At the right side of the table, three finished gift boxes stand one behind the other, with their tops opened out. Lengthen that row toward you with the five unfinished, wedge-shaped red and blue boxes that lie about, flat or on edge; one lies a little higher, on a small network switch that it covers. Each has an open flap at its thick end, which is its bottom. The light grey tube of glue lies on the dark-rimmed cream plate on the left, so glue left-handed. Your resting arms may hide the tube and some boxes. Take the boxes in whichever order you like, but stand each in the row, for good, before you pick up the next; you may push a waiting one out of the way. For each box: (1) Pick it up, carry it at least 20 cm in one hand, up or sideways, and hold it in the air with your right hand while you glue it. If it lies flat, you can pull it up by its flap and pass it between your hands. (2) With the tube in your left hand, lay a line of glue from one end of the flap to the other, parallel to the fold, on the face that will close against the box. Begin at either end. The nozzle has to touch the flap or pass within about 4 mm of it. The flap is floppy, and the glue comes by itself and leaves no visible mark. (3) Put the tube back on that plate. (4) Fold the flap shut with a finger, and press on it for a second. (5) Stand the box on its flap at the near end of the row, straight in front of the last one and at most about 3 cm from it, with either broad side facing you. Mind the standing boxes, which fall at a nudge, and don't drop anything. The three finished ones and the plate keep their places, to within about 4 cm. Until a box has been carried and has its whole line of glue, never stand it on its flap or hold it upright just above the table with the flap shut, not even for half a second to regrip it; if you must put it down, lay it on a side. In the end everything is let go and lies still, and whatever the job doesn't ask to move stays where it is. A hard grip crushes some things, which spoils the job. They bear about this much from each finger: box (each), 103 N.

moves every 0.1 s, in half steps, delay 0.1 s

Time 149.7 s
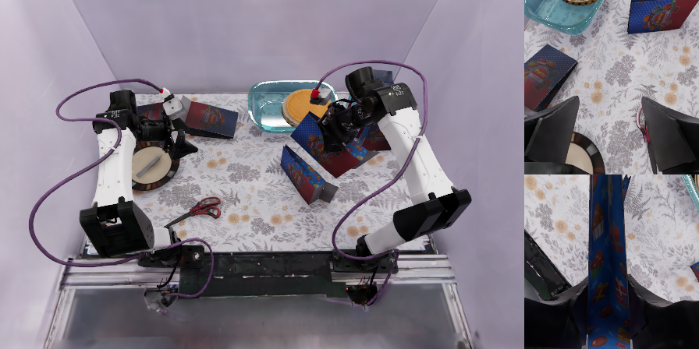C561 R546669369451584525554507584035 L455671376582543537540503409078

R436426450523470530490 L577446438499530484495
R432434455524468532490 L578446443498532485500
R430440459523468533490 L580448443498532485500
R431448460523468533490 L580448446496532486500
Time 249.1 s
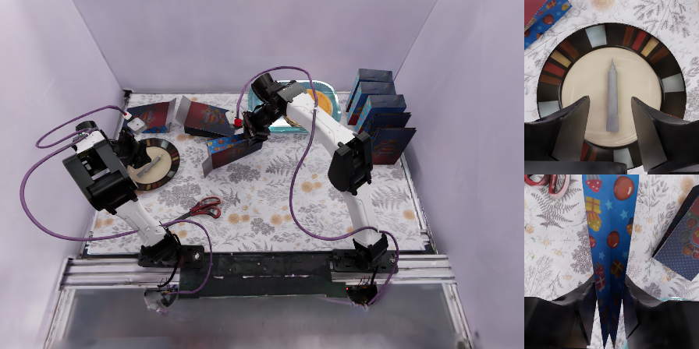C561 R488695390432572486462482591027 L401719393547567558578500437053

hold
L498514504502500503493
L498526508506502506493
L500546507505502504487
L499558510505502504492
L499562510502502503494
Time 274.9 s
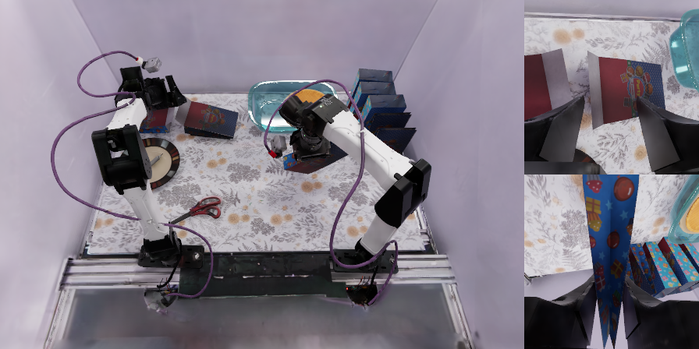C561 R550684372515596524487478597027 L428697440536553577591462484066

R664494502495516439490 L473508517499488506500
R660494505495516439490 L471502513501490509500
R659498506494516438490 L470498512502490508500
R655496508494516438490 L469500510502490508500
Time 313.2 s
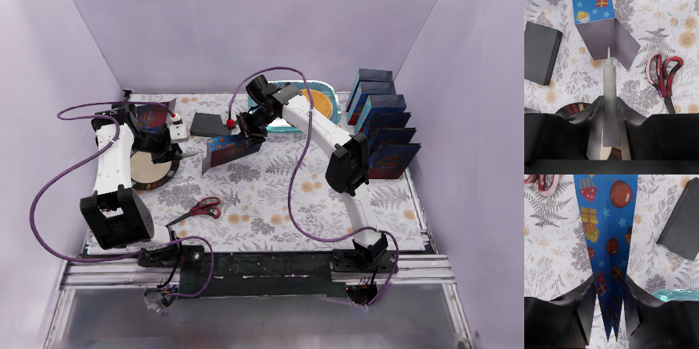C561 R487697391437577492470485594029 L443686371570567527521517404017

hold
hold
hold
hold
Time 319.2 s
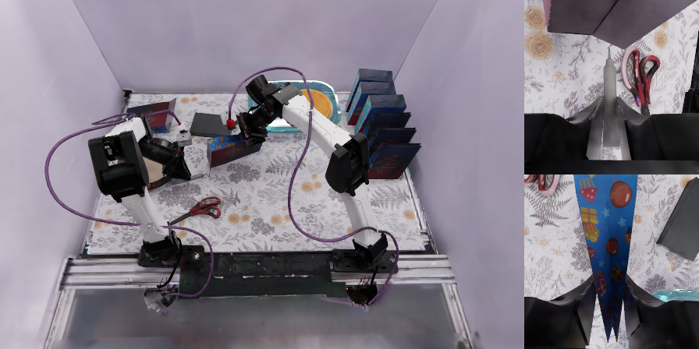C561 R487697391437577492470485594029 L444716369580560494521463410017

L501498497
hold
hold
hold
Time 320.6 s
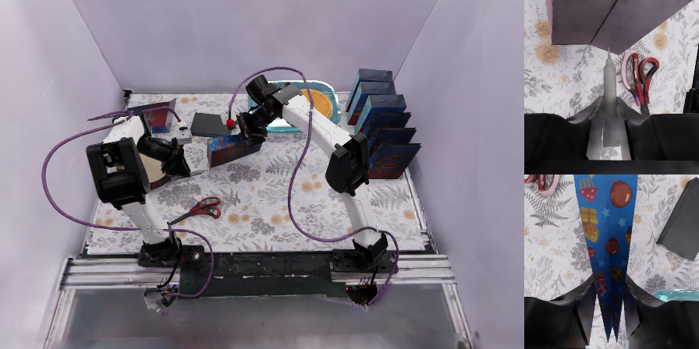C561 R487697391437577492470484594029 L445709370578563499521474406017

L517468485517506504490
L518468484518508506490
L520470483518508506490
L518472484519508505490
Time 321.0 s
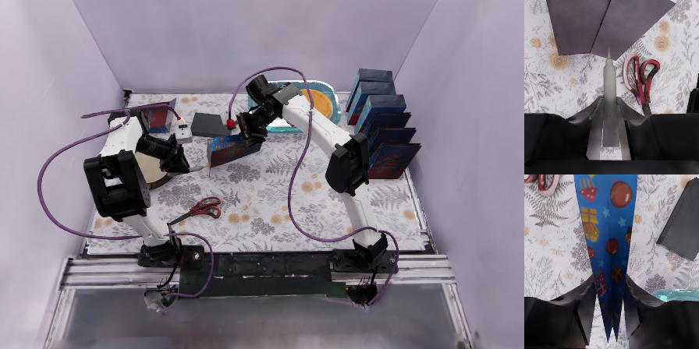C561 R487697391437577492470484594029 L446702369576565505520485403017

L517472485519506505490
L515474486517506504490
L517474485517506504490
L516474488518508503490
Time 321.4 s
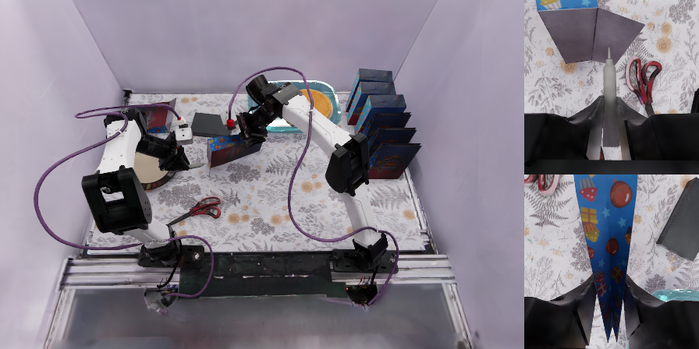C561 R487697391437577492470484594029 L447696368574566511519496402017

L516472492519508505490
L516472495521508504490
L515472498521508504490
L514470501522508505490
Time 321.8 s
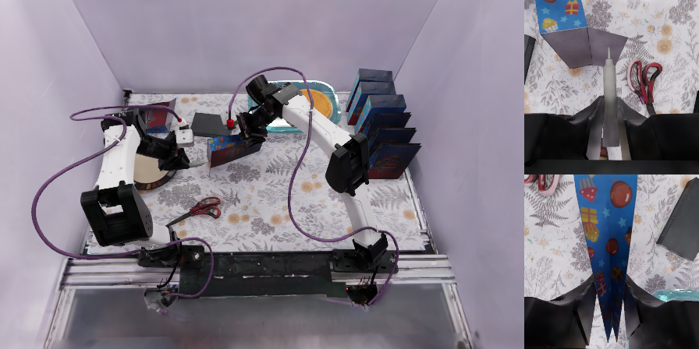C561 R487697391437577492470484594029 L448691366573566517517507402017

L513474502521506504490
L512476504518506503490
L508484509514504503490
L507492512508504502490
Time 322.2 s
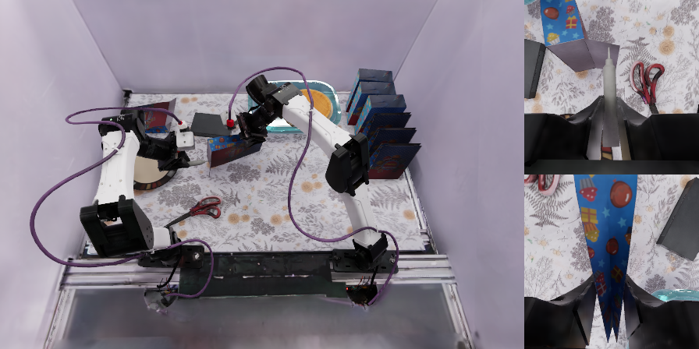C561 R487697391437577492470484594029 L449687364572566521515514402017

L506498513506504501490
L504500514506504501490
L504500514506504501490
L504500514506504501490
L504500514506504501490
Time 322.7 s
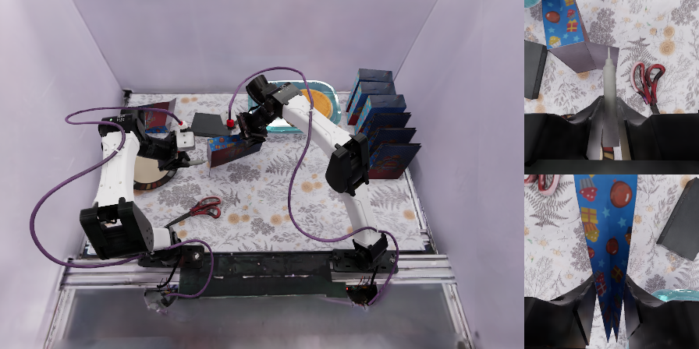C561 R487697391437577492470484594029 L450686364572566520514515402017

L501502513
L500502512
L498502508
L499500506
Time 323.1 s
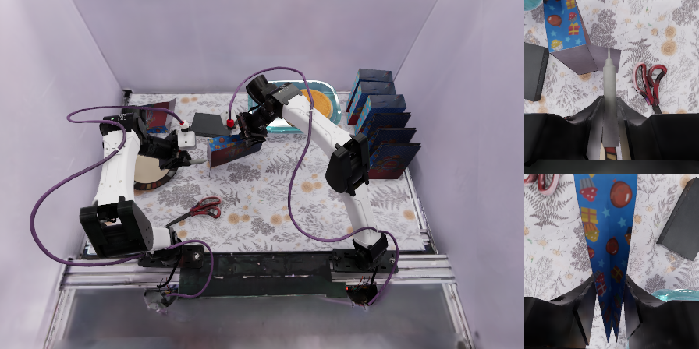C561 R487697391437577492470484594029 L450686365572566520513516402017

hold
hold
hold
hold
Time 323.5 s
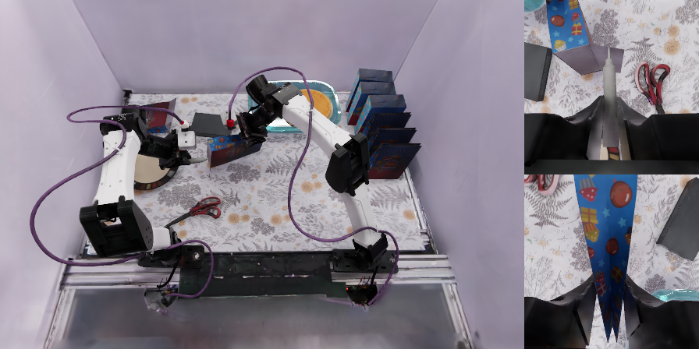C561 R487697391437577492470484594029 L450686366572566521513517402017

hold
L479498496
L459496495500502500490
L436504507499494498490
L422512515496484498490
L421518521495478496490
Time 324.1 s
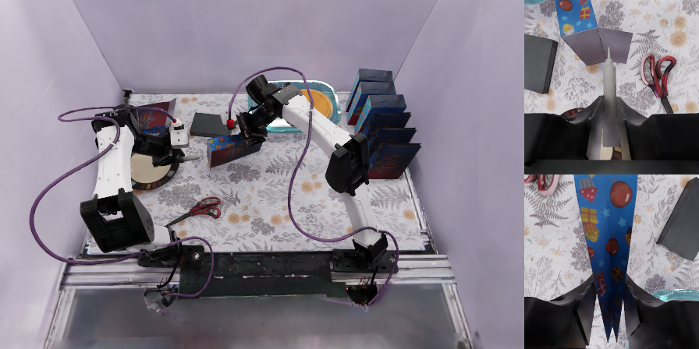C561 R487697391437577492470484594029 L443687369571566524515519403017

L448512511498484497490
L449518517497480495490
L449526524496474493490
L439538535493468493490
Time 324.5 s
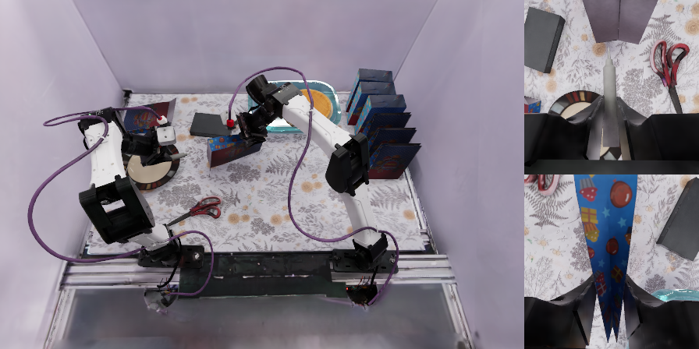C561 R487697391437577492470484594029 L433690372568566531525518405017

R489498502500510500490 L434548541493462493490
R479498504500520500490 L435554540492460491490
R469498507502530499490 L434560538491458489490
R475500506503524498490 L453548527492468491490
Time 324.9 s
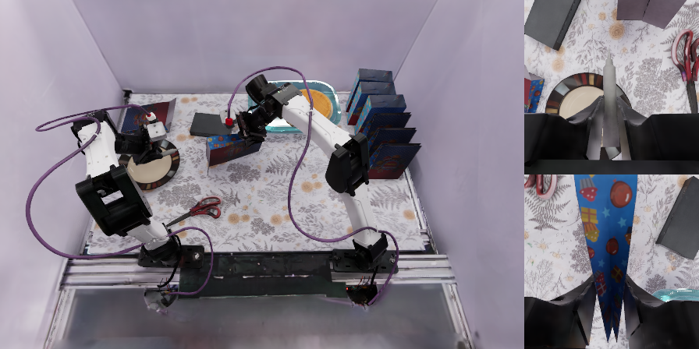C561 R486697391436576494474485595029 L424695378564566539539517409017

R472496501503526498490 L452550529492468491490
R472492501503526498490 L452550529492466491490
R469490500505530497490 L439560535489460490490
R474488500506524499490 L449554524489466490490
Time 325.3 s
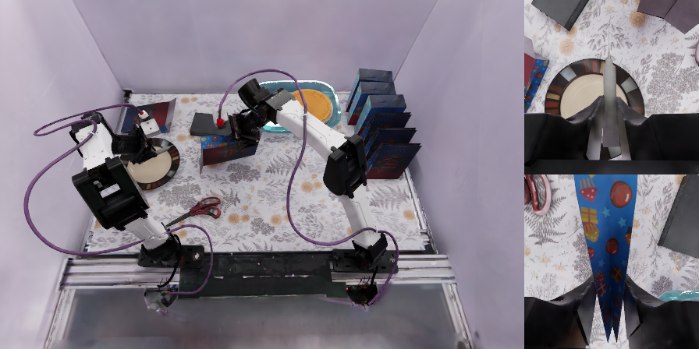C561 R481698390436577499484487598029 L416701384559566547551514415017

R476488499506522499490 L449554527490464492490
R479488501506520499490 L445554529490462492490
R483488503506520499490 L440560532489460493490
R489488505507514500490 L435574531489460493490
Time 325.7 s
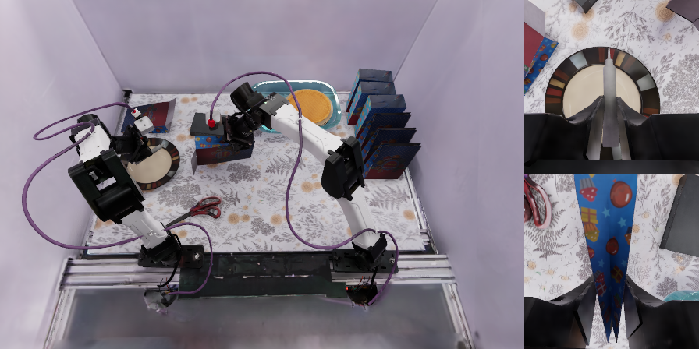C561 R477698388437578505493488599029 L408708391554565554565509425017

R493488507507510500490 L435582528490460495490
R499488510507508500490 L448570518491468496490
R502488511507506500490 L465578505491476496490
R501488509509506499490 L481586495492484498490
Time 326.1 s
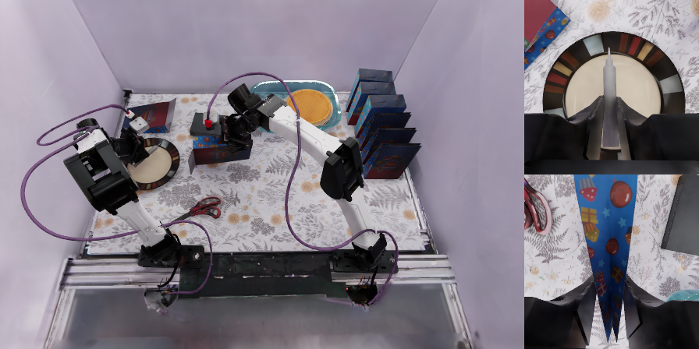C561 R476698388437578506495488599029 L402717395549565558574505433017

R501488509509504499490 L489574486492488498490
R501488509507504500490 L491566482492490498490
R500490504 L491552485493490500490
R498494501 L490538487494490499490
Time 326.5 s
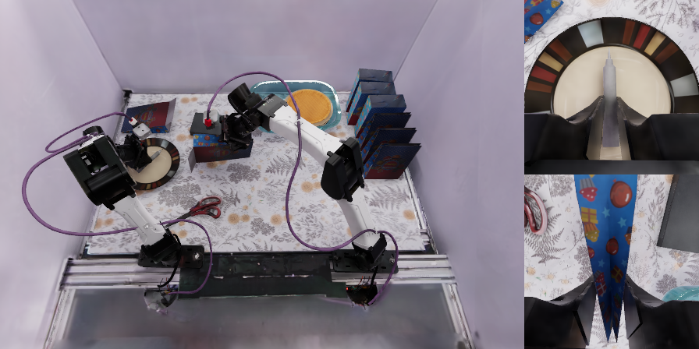C561 R476697389438578509497486599029 L402727395548566558575502434017

L492532484492490498490
L492524484493492500490
R499504498 L492518484493492500490
L494518483493492500490
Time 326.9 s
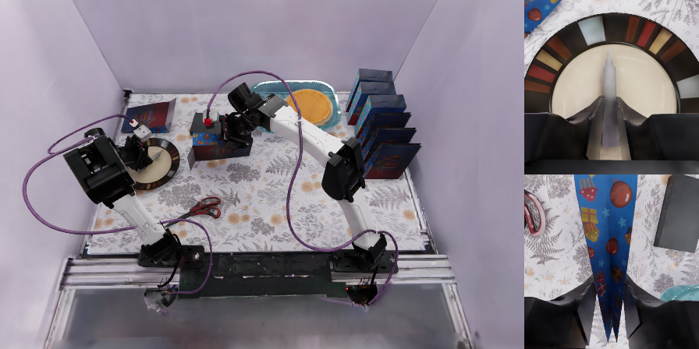C561 R476696389437577511497484599029 L402729395548566558576503435017

L494518483492492498490
L494516483492494498520
L495508489496496500520
L499504494497498499519
